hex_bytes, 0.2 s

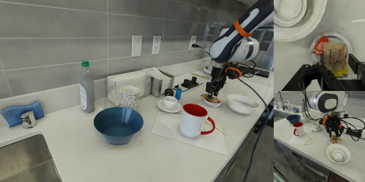R 445 340 719, 8 100 5, -84 10 -54, 51. Camera 393, 3 43 90, 100 -8 0

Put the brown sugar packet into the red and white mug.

7FD80884580080080069C
